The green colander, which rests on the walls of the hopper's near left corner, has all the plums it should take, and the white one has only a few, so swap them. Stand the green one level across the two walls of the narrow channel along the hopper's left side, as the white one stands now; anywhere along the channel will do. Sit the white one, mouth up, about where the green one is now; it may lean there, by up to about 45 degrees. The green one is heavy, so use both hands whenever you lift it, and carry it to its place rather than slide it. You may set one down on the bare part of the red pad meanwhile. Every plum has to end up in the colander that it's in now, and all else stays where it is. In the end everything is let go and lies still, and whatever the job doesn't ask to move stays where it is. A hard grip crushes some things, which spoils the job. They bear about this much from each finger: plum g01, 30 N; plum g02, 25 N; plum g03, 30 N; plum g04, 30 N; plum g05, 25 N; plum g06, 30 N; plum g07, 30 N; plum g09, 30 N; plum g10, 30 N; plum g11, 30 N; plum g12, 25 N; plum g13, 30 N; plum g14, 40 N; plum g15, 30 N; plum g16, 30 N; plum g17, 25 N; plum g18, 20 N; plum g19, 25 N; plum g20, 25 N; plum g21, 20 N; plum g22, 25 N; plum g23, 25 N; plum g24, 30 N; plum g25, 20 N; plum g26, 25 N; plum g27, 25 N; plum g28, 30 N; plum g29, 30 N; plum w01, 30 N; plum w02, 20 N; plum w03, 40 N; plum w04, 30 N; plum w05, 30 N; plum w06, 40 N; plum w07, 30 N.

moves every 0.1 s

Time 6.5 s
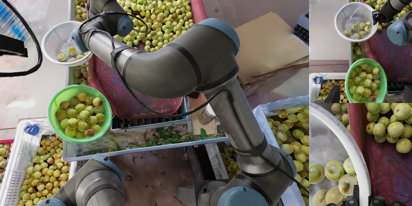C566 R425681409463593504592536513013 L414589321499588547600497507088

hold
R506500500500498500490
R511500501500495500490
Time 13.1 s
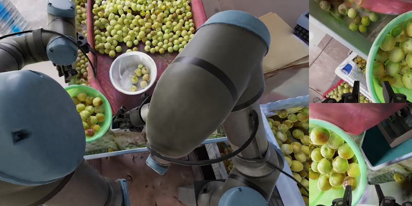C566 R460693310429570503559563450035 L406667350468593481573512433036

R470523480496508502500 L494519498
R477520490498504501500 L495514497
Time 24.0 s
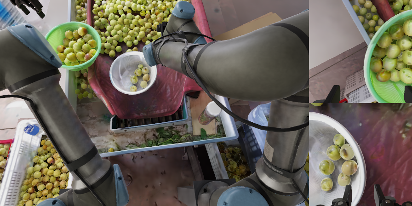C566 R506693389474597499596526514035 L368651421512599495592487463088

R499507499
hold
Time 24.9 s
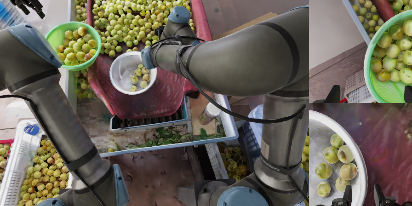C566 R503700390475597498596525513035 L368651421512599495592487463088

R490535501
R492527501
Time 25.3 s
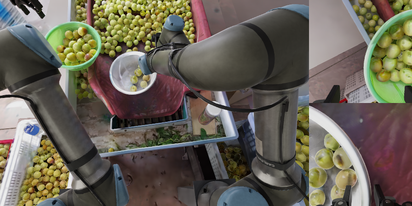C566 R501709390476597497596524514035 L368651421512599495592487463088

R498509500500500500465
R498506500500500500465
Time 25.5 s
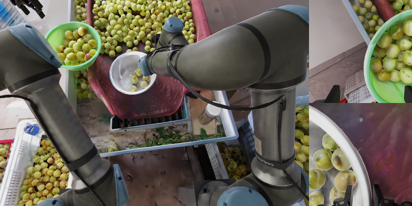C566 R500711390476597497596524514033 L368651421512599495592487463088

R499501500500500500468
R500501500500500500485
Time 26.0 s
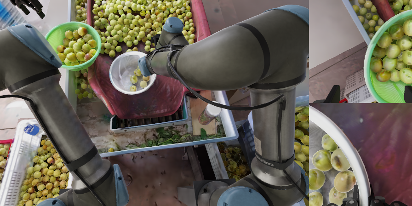C566 R500711390476597497596524514013 L368651421512599495592487463088

R500487500
R500472499
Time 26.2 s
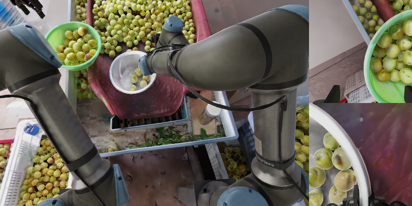C566 R500709390476597496596524514013 L368651421512599495592487463088

R499460501
R499461502
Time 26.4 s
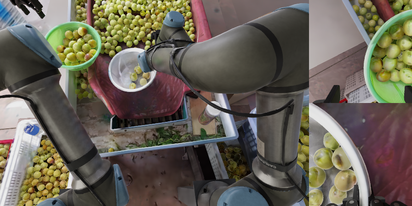C566 R500702389476597496596524514013 L368651421512599495592487463088

R499468502
R499483501
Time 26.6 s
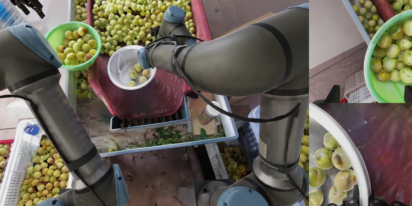C566 R500698390476597496596524514013 L368651421512599495592487463088

R499490502
R499497502
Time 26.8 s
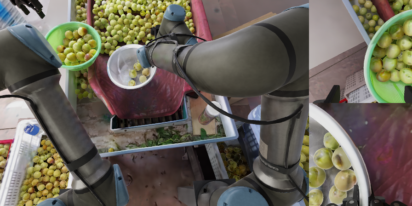C566 R500697390476597496596524514013 L368651421512599495592487463088

R500497502
R500498501
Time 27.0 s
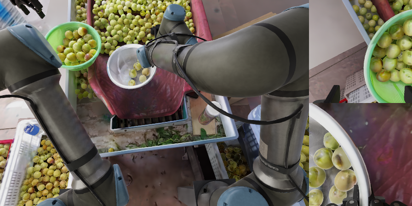C566 R500696390476597497596524514013 L368651421512599495592487463088

R500498501
R500498501
R500498500
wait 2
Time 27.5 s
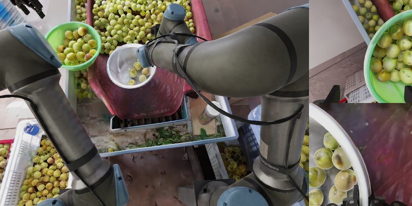C566 R500696390476597497596524514013 L368651421512599495592487463088

hold
hold
R497497493499500501490
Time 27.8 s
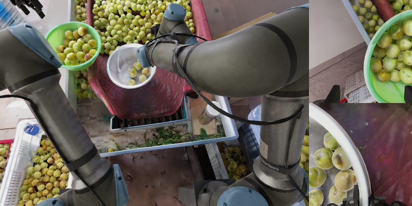C566 R500696390476597497596524514013 L368651421512599495592487463088

R493493486
R485485472499500502490
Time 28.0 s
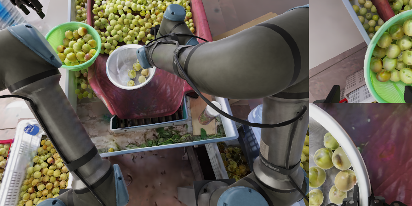C566 R499694387475597496596525514013 L368651421512599495592487463088

R480481463499500502490
R472478451499500504490
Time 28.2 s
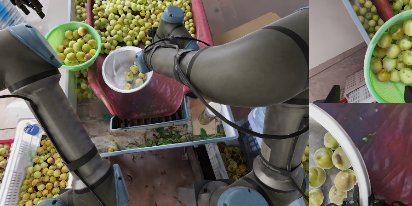C566 R496692382474597495596526514013 L368651421512599495592487463088

R467478445498500504490
R459484441498500505490
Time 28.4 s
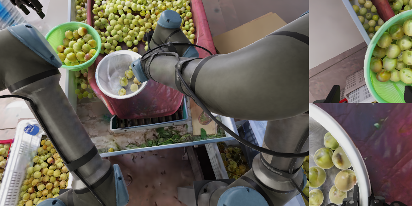C566 R490687369471596494595529513013 L368651421512599495592487463088

R455490442498500505490
R450499443498500505490
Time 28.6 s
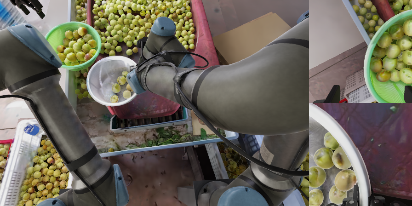C566 R482686358468595493594532513013 L368651421512599495592487463088

R449502444498500505490
R447505444498499505490
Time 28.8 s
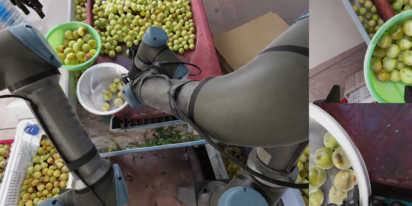C566 R473686348466594492593535512013 L368651421512599495592487463088

R448505444498499505490
R449509446498499504490
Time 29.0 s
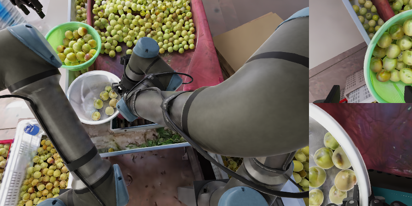C566 R466687340463593490592538513013 L368651421512599495592487463088

R452514448498500504490
R466529463498500503490
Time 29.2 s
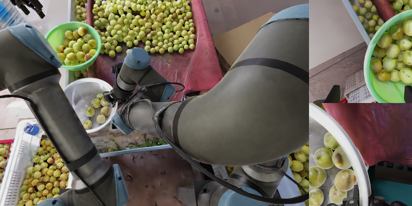C566 R455690329460591489591541512013 L368651421512599495592487463088

R479541476
R493540492
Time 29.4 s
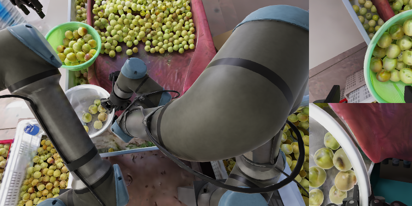C566 R452697326460591488590542512013 L368651421512599495592487463088

R497531496
R501521500
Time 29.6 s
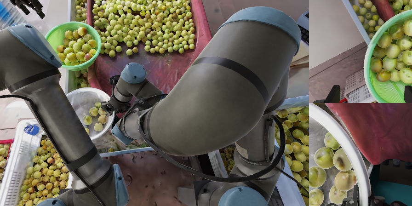C566 R452701325460591488590542512013 L368651421512599495592487463088

R501518499
R501512499
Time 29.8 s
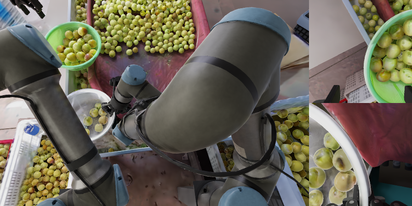C566 R452703325459591488590542512013 L368651421512599495592487463088

R501511499
R501507500
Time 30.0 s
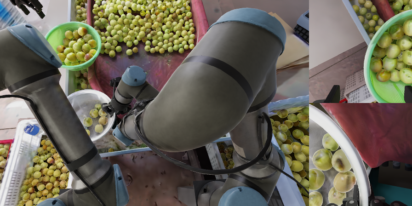C566 R452705325459591488590542512013 L368651421512599495592487463088

R501505500
R502503500
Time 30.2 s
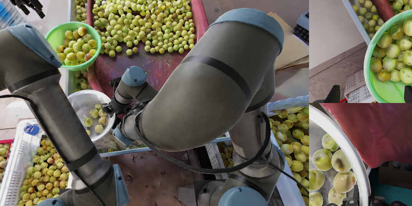C566 R452705325459591488590542512013 L368651421512599495592487463088

R502503500
R502503500
R502503500
R502503500
R502503500
R502503500
R502502500
R502502500
R502502500
R502502500
R502502500
R502502500500500500522
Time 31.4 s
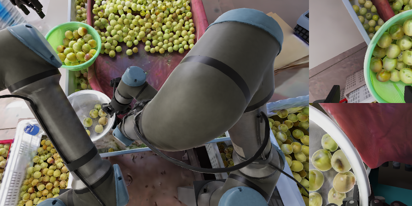C566 R452706325459591488590542512013 L368651421512599495592487463088

R502502500500500500522
R502502500500500500522
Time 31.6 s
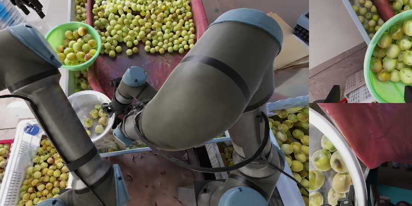C566 R452706325459591488590542512030 L368651421512599495592487463088

R500500499500500500511
R504491500
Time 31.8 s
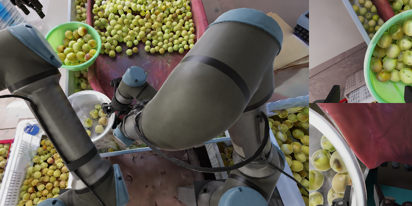C566 R452706325460591488590542512035 L368651421512599495592487463088

R508482502
R515464504500500500540
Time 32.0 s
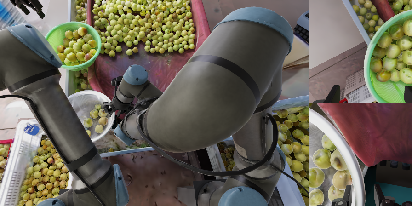C566 R454704325460591488590541512035 L368651421512599495592487463088

R519453506500500500540
R523445506500500500540
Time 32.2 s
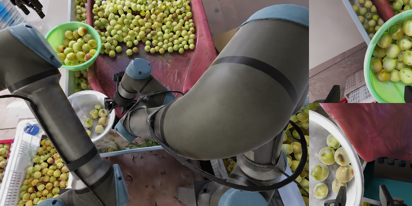C566 R458694327460591488590541512057 L368651421512599495592487463088

R523446507500500501537
R518457505500500501524
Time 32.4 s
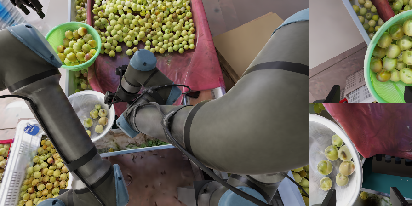C566 R461687327460591488590541511077 L368651421512599495592487463088

R512468504500500501510
R504484502
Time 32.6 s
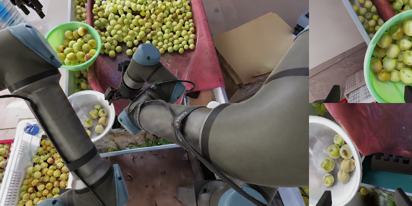C566 R464680328460591488590541511088 L368651421512599495592487463088

R501492501
R499498500
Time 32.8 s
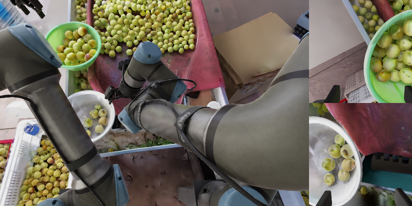C566 R464680328460591488590541511088 L368651421512599495592487463088

R499498500
R499498500
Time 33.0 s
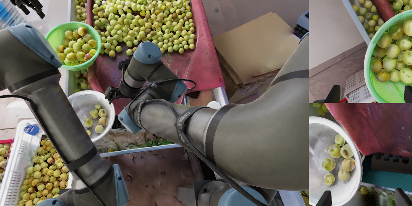C566 R464679328460591488590541511088 L368651421512599495592487463088

R499498500
hold
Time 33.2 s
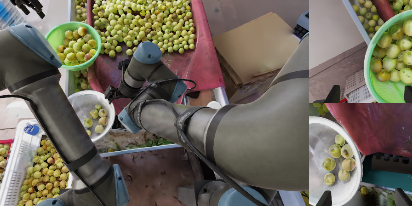C566 R464679328460591488590542511088 L368651421512599495592487463088

hold
hold
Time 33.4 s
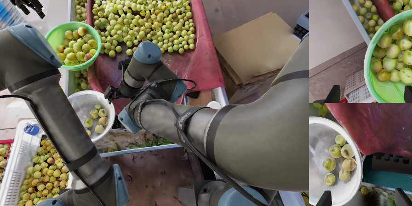C566 R464679328460591488590542511088 L368651421512599495592487463088

hold
hold
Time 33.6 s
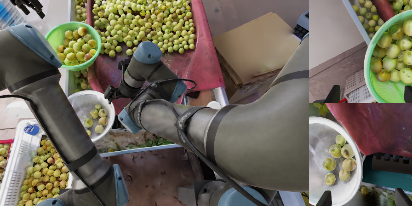C566 R464679328460591488590542511088 L368651421512599495592487463088

hold
hold
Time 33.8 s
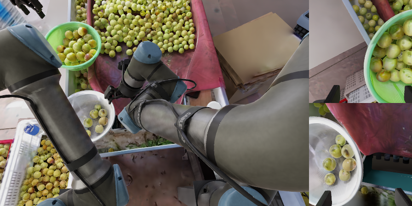C566 R464679328460591488590542511088 L368651421512599495592487463088

done
